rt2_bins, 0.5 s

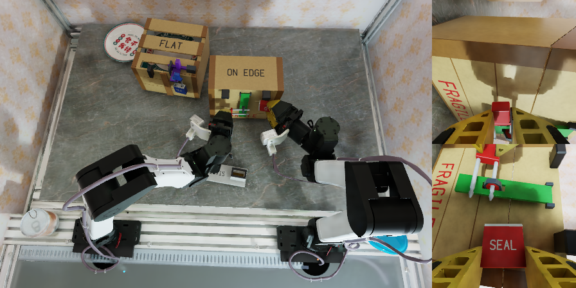R 364 -173 131, 71 69 -13, 9 10 99, 37. L 355 -44 101, 95 -22 -22, 22 1 97, 15. Camera 10 -29 844, 32 2 -95, 3 -100 -1

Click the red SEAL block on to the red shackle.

0 137 115 112 142 146 139 255 128 128 128 128 128 128 255
